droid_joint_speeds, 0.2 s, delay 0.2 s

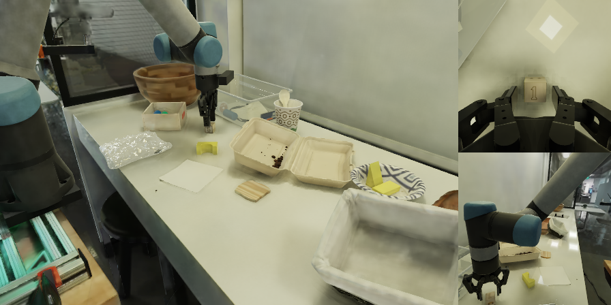R joints -184 -63 114 -142 -90 53, 547 91 46, 0 0 -100, -84 -54 0, 45. Camera -61 -685 417, 59 67 -45, 74 -68 -3

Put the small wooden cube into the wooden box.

[0.00, 0.04, 0.00, -0.05, 0.00, 0.00, 0.47]
